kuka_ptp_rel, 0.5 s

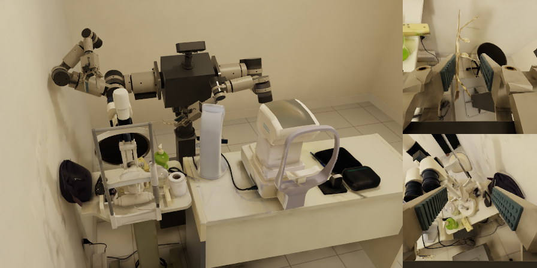R joints -79 -30 23 112 126 -126 -83, 251 -522 468, 78 -2 -63, -33 -86 -38, 58. L joints -42 101 7 -82 -144 39 20, 209 -105 184, -35 -70 -62, -93 17 33, 33. Camera 1888 -385 1265, -80 20 -56, 24 97 0

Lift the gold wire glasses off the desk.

R: GRIP(57.1)
L: PTP_REL {A1 -7.20, A2 12.59, A3 9.78, A4 5.77, A5 -7.20, A6 -9.67, A7 3.90}
L: GRIP(0.0)
